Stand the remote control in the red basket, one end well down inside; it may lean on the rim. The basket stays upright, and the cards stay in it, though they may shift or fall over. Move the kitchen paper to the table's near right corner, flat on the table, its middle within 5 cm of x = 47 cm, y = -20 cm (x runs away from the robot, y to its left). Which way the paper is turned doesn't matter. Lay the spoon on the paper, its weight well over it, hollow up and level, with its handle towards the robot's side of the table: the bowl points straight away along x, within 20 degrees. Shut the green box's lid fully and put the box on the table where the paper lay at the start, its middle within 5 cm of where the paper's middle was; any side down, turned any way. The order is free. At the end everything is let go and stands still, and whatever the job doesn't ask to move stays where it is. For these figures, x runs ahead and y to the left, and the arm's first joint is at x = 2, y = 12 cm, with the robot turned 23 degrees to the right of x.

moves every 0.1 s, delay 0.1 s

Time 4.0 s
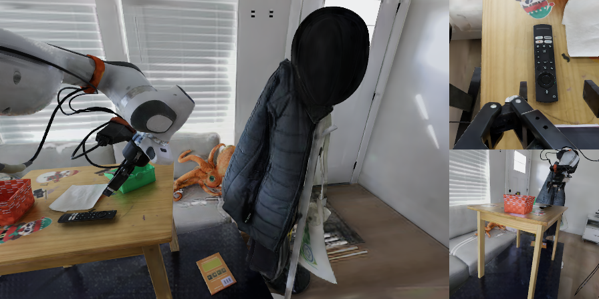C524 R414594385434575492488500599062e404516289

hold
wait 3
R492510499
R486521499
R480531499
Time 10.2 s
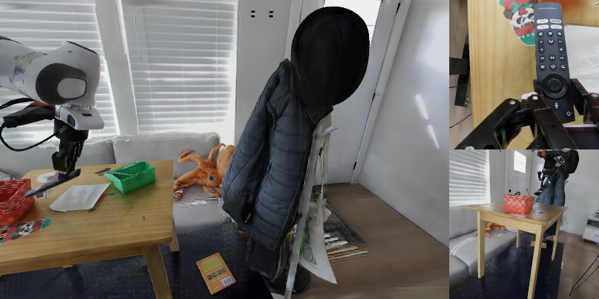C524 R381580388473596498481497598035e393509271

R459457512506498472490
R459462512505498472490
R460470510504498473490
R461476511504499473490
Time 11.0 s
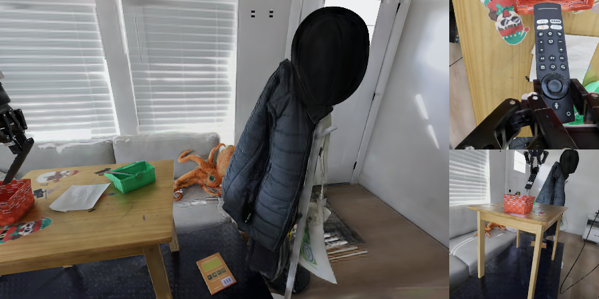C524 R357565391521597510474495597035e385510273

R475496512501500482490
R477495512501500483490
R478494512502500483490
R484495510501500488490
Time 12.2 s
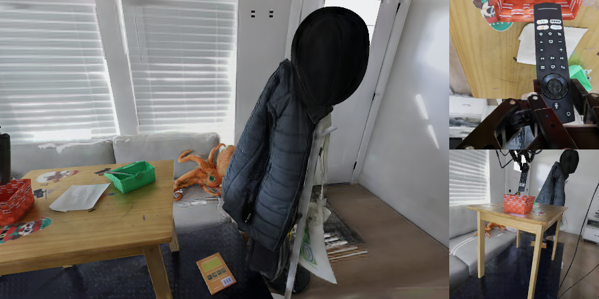C524 R341565395550585517470498595035e373516286

R496496505500501494490
R498496505499501496490
R501496504499502497490
R503495504
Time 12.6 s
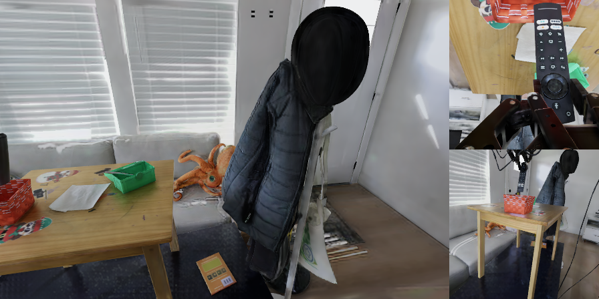C524 R338565395553583518469499595035e371517288

R503495503
R502496503
R501498503
R500499502
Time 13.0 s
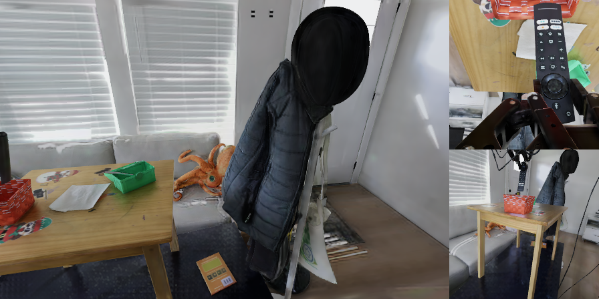C524 R339564396555582517471500596035e371518289

hold
hold
hold
R502500500
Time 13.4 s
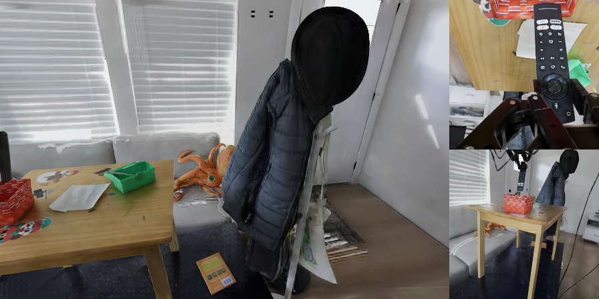C524 R339564396555582517471500596035e370519290

hold
hold
hold
hold
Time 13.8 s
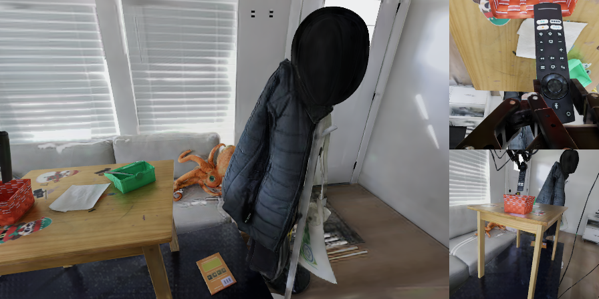C524 R339564396555582516472500596035e370519290

hold
R501515498501500498490
R501530498501501496490
R501537498502501494490
R500543500503501494490
R499542501504501494490
R499538500504501494490
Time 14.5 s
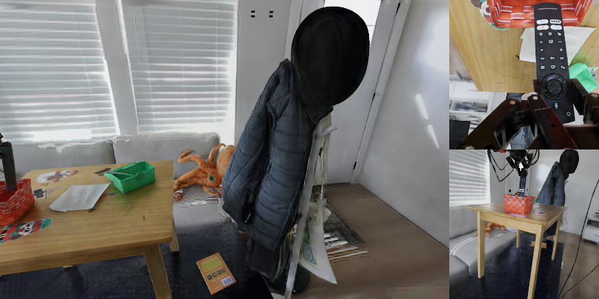C524 R340575396560578515473502596035e369519291

R499531500504501495490
R498526500503500497490
R498521501503500499490
R499517501
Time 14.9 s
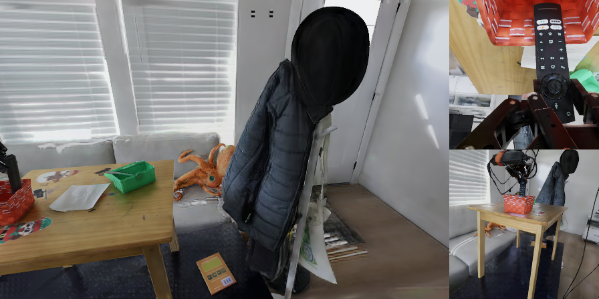C524 R339583395564575515475502597035e368520292

R500513501
R500512502
R500512502
R501513502
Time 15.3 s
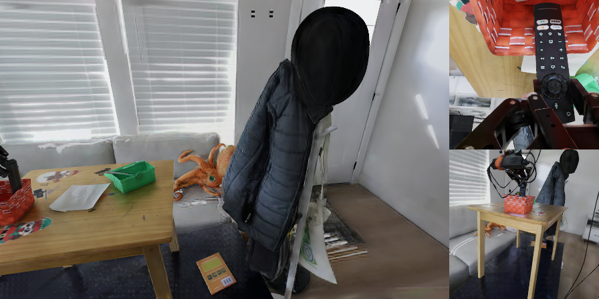C524 R339586395564575515475502597035e368520292

R501514503
R501511503
R502508503
R502506503
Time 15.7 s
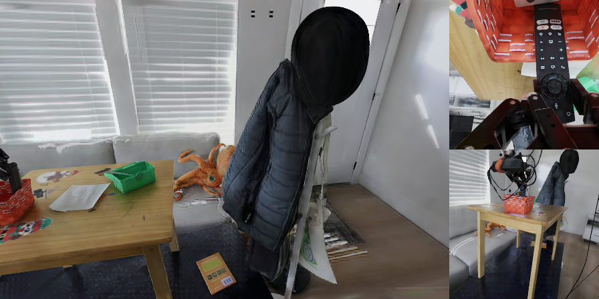C524 R339588395564575515475502597035e368521292

R502505503
R502504503
R502504503
R502503502
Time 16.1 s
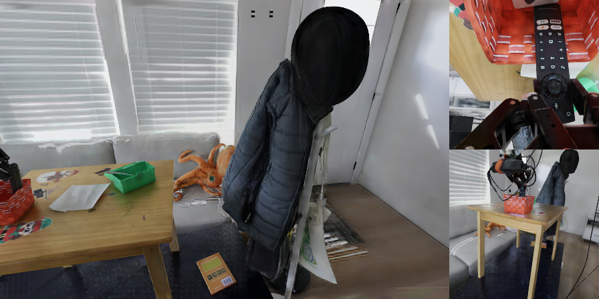C524 R339589395564575516475501597035e368520292

hold
hold
R500499498
R500499498
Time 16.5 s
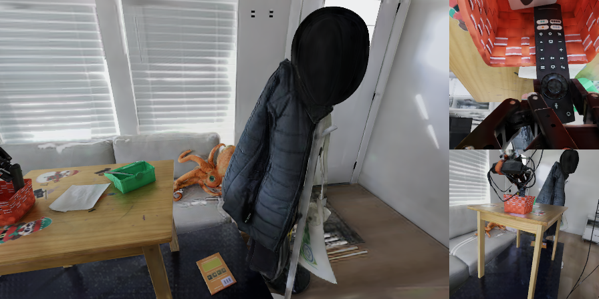C524 R340590396564575517475500597035e369520292

hold
hold
R500499499500500499524
R500499500500500499524
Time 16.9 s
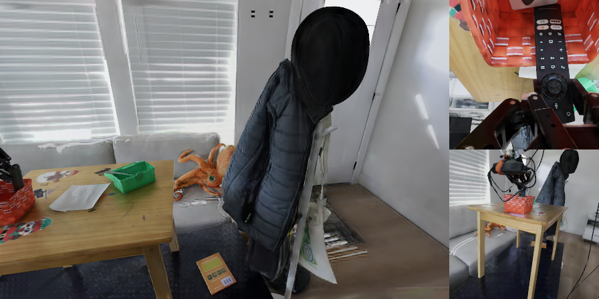C524 R340590396564575517474500597035e369520292

R500499500500500500524
R500499500500500500517
R500499500500500500509
hold
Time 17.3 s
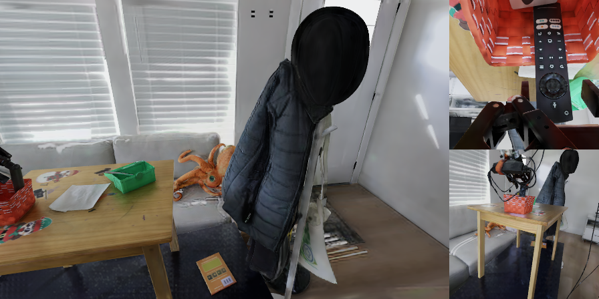C524 R340589396564575517474499597059e369520291

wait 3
R498477499499501502500
R496455498498502505500
R510440498497503512471
R523435497495504519471
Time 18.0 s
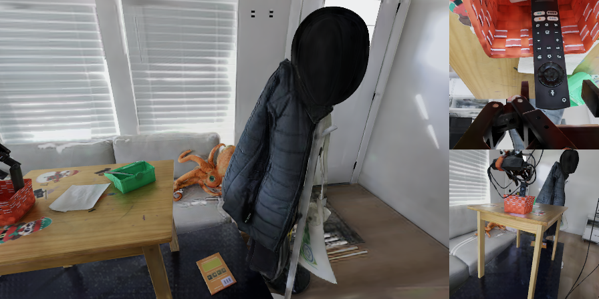C524 R340584396563576518475498597058e370519290

R537451497494504522474
R546469497493504523484
R541485499494503520493
R536508500495502519500
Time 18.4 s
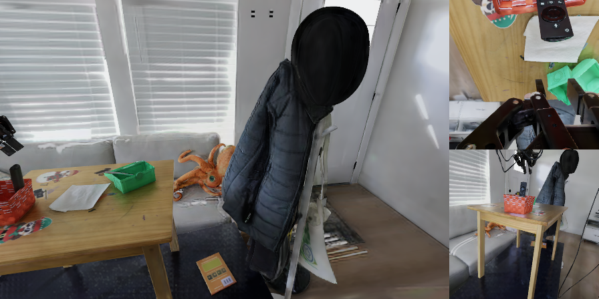C524 R353567395546588511482497598030e377514284

R532524499495502518500
R530533498495502518500
R528539498496502517500
R525541497497501516500
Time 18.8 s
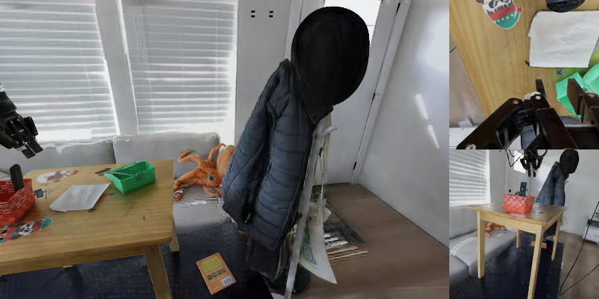C524 R363574396531595506486498599030e383512280

R522542496498501515500
R514532495498500512500
R513532495499500511500
R512533496499500512500
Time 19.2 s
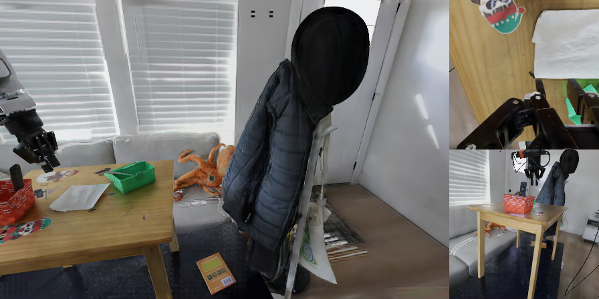C524 R370585396520598503489499599030e386511278

R514536497499500512500
R512530498499500510500
R511526498499500509500
R507522499499500509500
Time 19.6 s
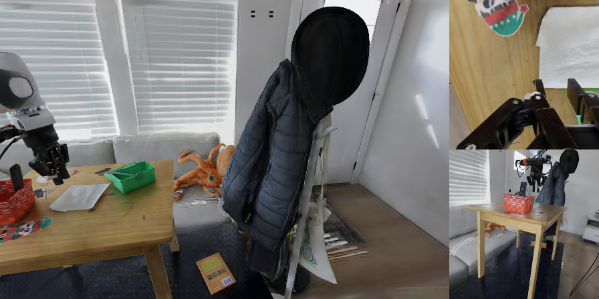C524 R375594396513599502490500600030e388511278

R505519500499500509500
R505516501500500508500
R504513502500500507500
R502511502500499506500
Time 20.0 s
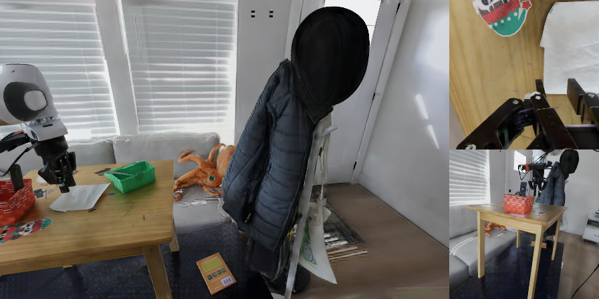C524 R378601395506600500492500600030e389511278

R501509502500499505500
R501509503500499505500
R501509503500499505500
R501509504500500505500
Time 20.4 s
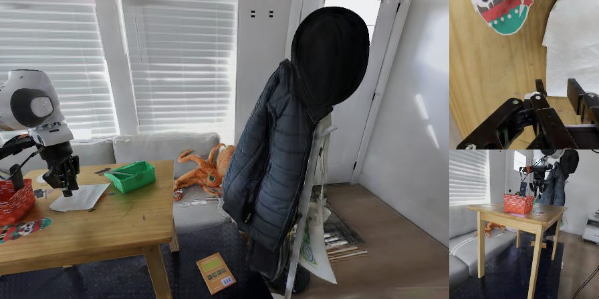C524 R379603394504600500492500600030e389511278

R500506504500499504500
R499504505500499504500
R497502505500499503500
R497501506501499503500
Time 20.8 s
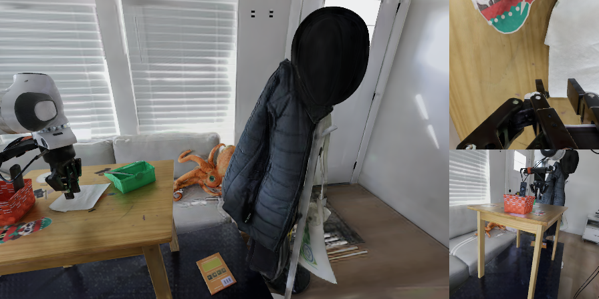C524 R380605394503600500492501600030e390511278

R497501506501499503500
R497501505
R498501504
R498501503
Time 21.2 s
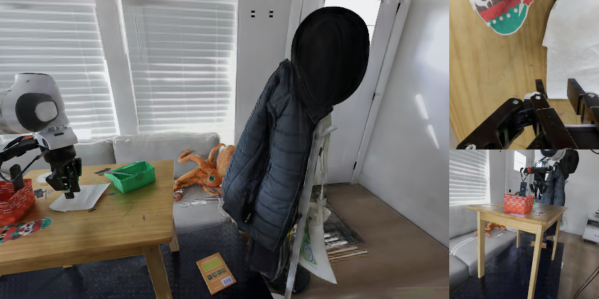C524 R380605395501600500492500600030e390511278

R498501503
R497501502
R498500502
R499500502
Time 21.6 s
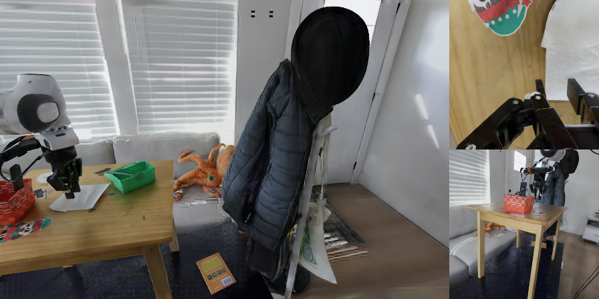C524 R379606395500600501491499600030e390511278

hold
R500499502
R500498501
R500498501
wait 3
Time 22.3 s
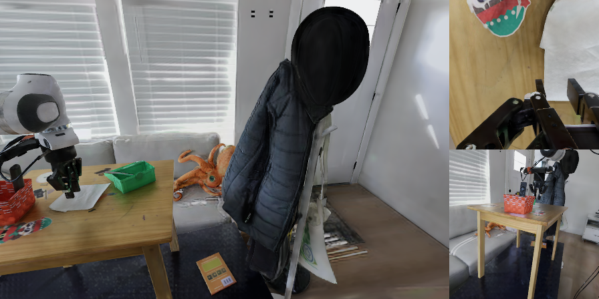C524 R379605395500600501491499600030e390511279

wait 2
R504500500
R507500500
R509500501
R511500501
R511500501
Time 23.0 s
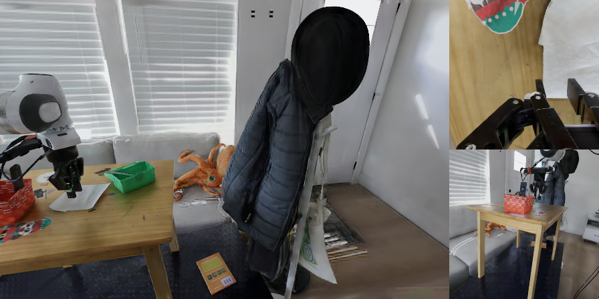C524 R381605396500600501492499600030e390511279

R511500500
R508500500
R505499499
R503499499
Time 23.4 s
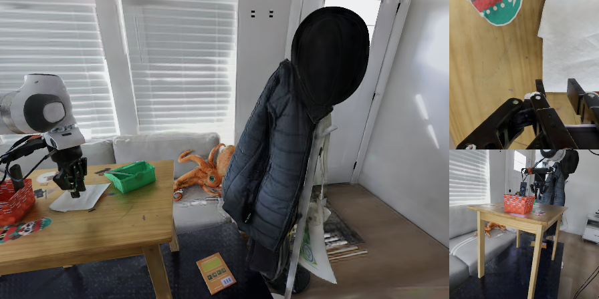C524 R383605396500600501492499600030e390511279

R502499499
R502500499
R502500499
R502500499
R501500499
R500500499
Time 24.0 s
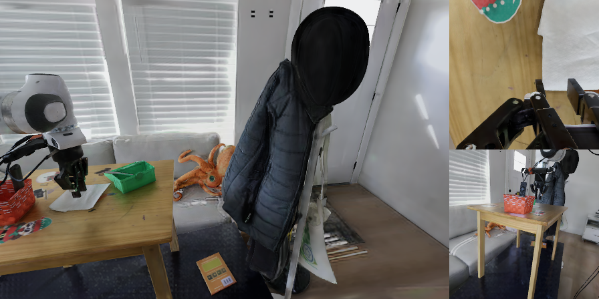C524 R384605396500600501491499600030e390511279

hold
R498499498
R498499499
R499499499
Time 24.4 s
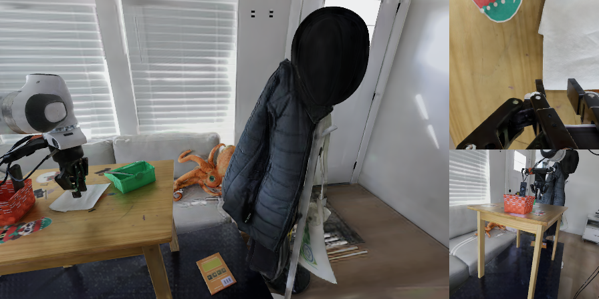C524 R384605396500600501491499600030e390511279

hold
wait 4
R500511500
R500520500
R500526500
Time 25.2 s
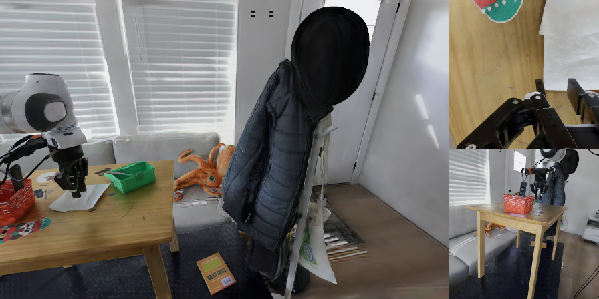C524 R384606396500600500491500600030e390512280

R500528500
R500526501
R500522500
R500517500
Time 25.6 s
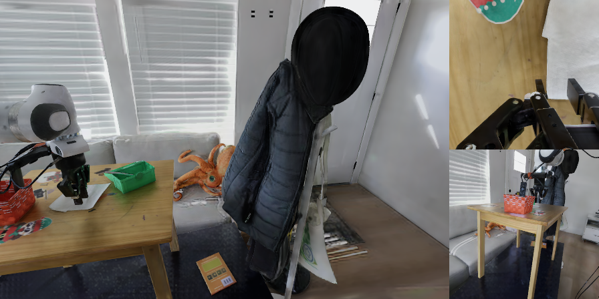C524 R384612396500600498491502600030e390512282

R500515500
R500512500
R500512500
R499513500
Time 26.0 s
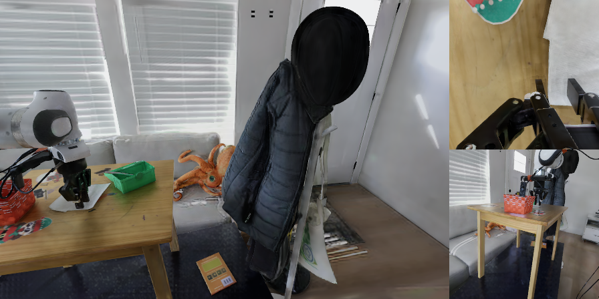C524 R384616396500600498491502600030e390513283

R499512500
R499510500
R499507500
R499505501
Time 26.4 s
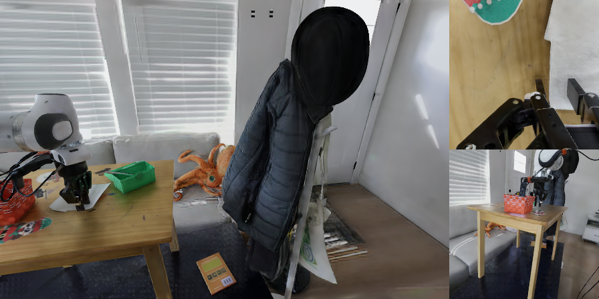C524 R384618396500600498491502600030e390513284

R499505501
R499504499
R500502498
R500500498500500500469
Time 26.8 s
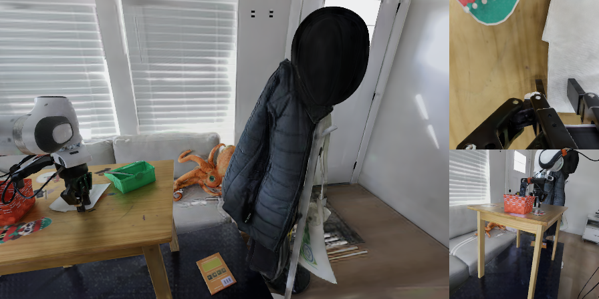C524 R384619397500600500491500600030e390513284

R500498498500500500469
R500499497500500500472
R500499497500500500482
R500500498500500500491
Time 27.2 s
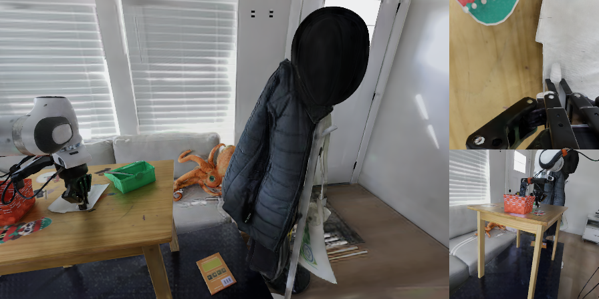C524 R384619396500600500491500600009e390513283

R500499499500500500491
R500499500500500500491
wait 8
R508491497
R516483493500502500491
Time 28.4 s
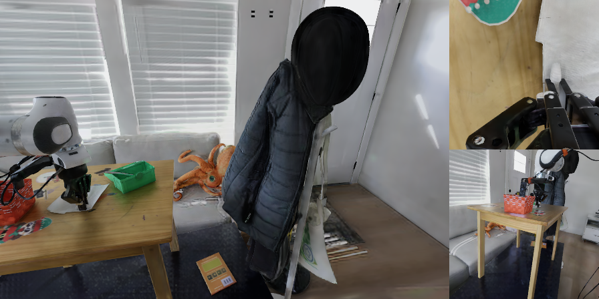C524 R384619396500600501491499600009e390512282

R529483486500504500491
R539486479499506500491
R537492478498505500491
R538497474498507500491
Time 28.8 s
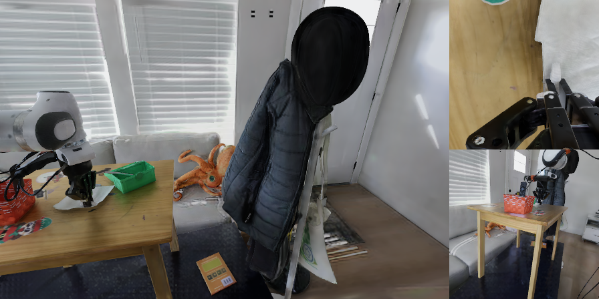C524 R392614394500600502497498600009e392511279

R539499472498510500491
R535500474498510500491
R537500473498513500491
R539499473499515500491
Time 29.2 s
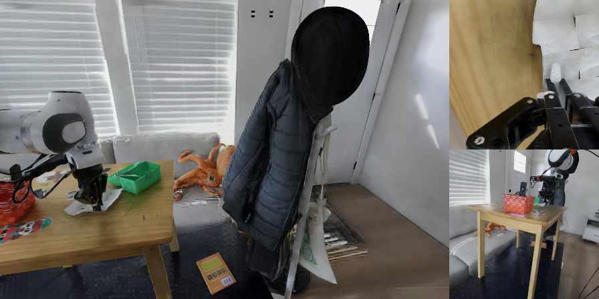C524 R403614387500600501506499600009e394510274

R534499475499514499491
R536499474499515499491
R537499474499516499491
R535499476499515499491
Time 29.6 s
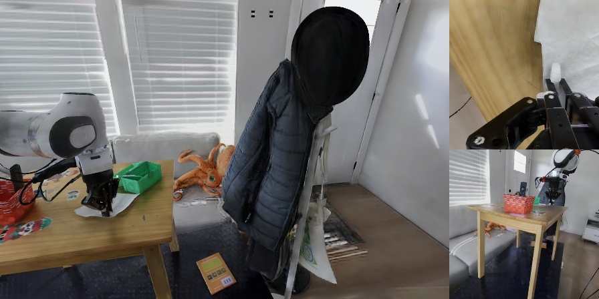C524 R413614381499600501521500598009e395509269

R534499478499514498491
R531499481500512498491
R527500483500510498491
R524500485500508497491
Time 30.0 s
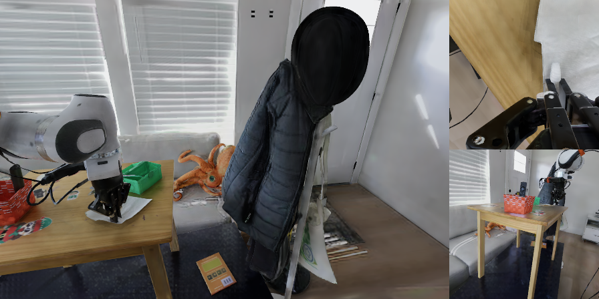C524 R421615375498600500533500594009e396509265

R521500488500507497491
R517500492500505497491
R514502494500504497491
R514504496500502497491
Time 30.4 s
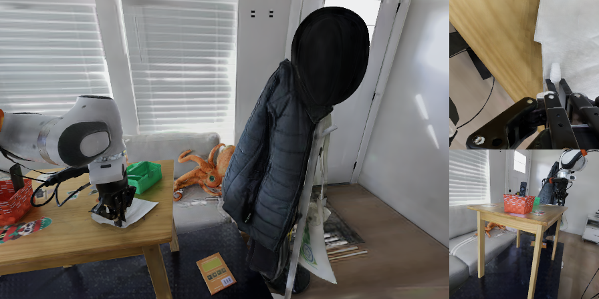C524 R424615373497600500538501592009e397508264

R514506496500502497491
R514507496500502497491
R515508497500502497491
R513506498500501497491
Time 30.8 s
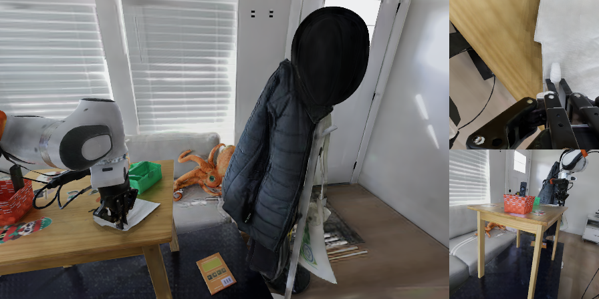C524 R426616372497600500540501592009e397508263

R512504499500501497491
R510502500500500497491
R510501500500500497491
R510501500499500497491
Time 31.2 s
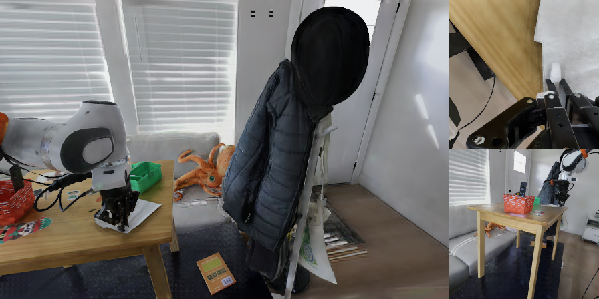C524 R426617371497600501540500592009e397508263

R510501500499500497491
R508501501
R505501502
R502501502
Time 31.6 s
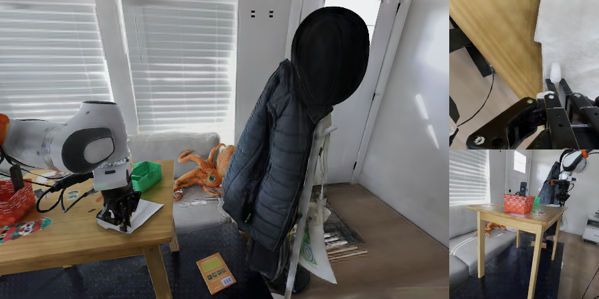C524 R428617371499600500540500592009e397508263

R501501503
R500501503
R500500503
R500500502
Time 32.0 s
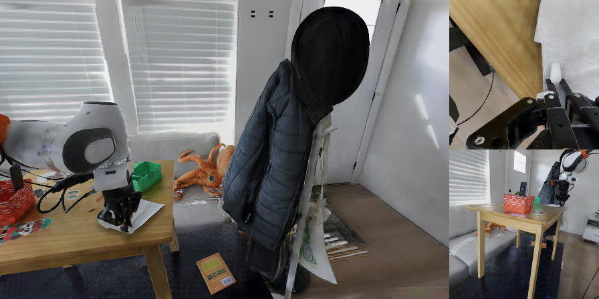C524 R429618371500600500540500591009e397508264

R500499502
R500498502
hold
hold
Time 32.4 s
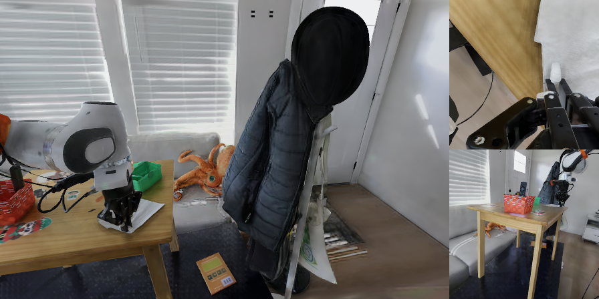C524 R429617371500600500540500592009e397508264

hold
hold
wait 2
R500500498500500500519
R500500498500500500519
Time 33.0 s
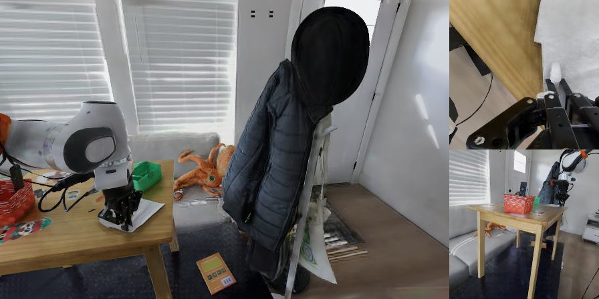C524 R429617372500600500540500592009e397509264

R500500498500500500519
R499500498500500500510
hold
hold
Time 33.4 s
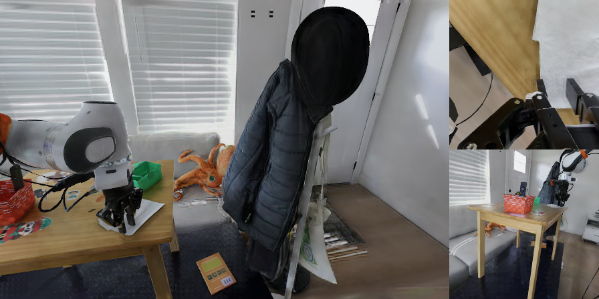C524 R429617372500600500540500591028e397508264

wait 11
R498480503500494501500
R497461506501489501500
R494457515501482502500
R491460524501477503500
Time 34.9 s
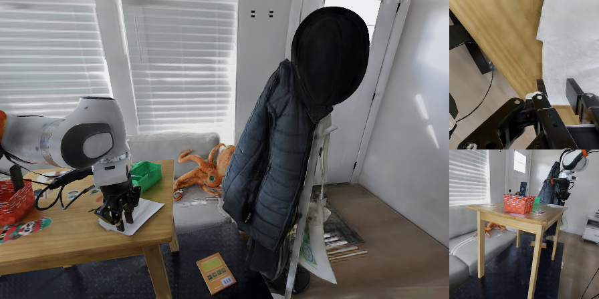C524 R428611372500600500534500594028e397508263

R487472531501474504500
R484483537500473505500
R483490541500473506500
R483493543499473506500
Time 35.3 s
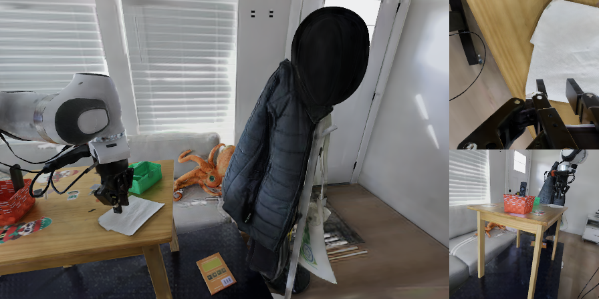C524 R425603377498600502513498599028e396508263

R484494545499472505500
R484493545499472505500
R483492546499472505500
R483492546499472506500
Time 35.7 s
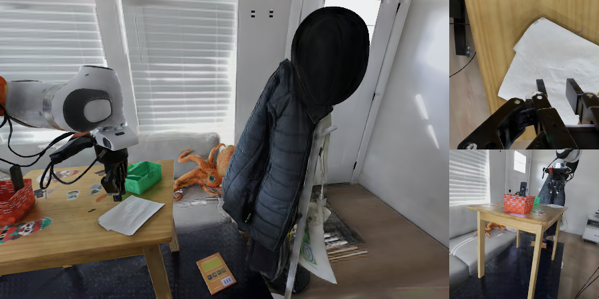C524 R420599387495600501484498599028e396510271

R483492546500472506500
R484492546500472506500
R484493546500472505500
R483493546500472505500
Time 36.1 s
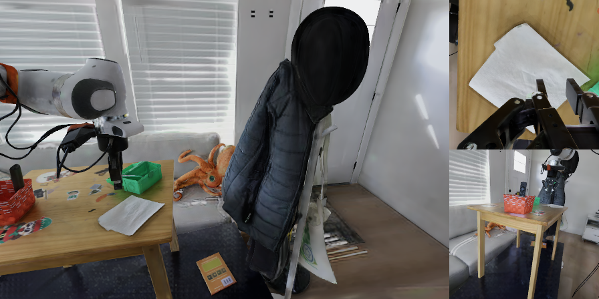C524 R416595396491600500459496591028e396512280

R482493546500472505500
R482494546500472505500
R483495544500473505500
R485496541500476505500
